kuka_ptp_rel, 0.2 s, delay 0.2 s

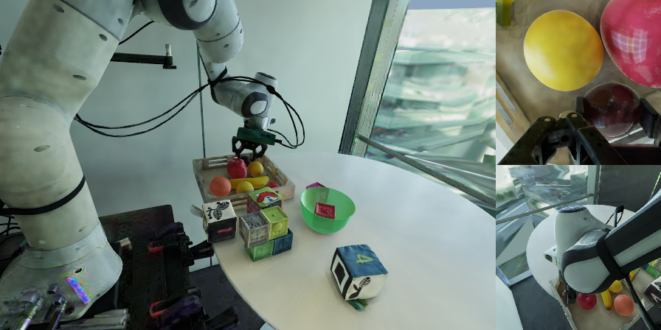R joints 15 36 18 -109 2 142 -38, 509 368 40, -13 16 -98, -91 37 18, 55. Camera 189 -449 493, 33 82 -47, 93 -36 4

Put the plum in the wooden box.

PTP_REL {A1 0.15, A2 0.02, A3 -0.06, A4 0.18, A5 -0.04, A6 -0.34, A7 0.31}
GRIP(15.4)
